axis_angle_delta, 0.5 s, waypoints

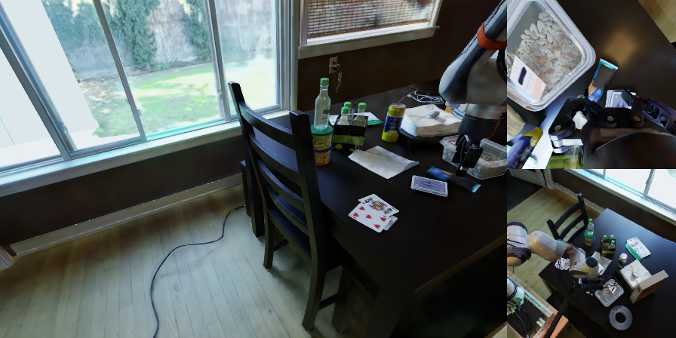R 400 -393 52, 0 2 -100, -59 81 1, 77. Camera 103 396 492, 77 -33 -55, -44 -90 -7

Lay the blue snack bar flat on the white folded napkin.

position: 0.6 -1.2 -2.3; rotation: -0.66 0.40 0.64 0.8; gripper: 7.8
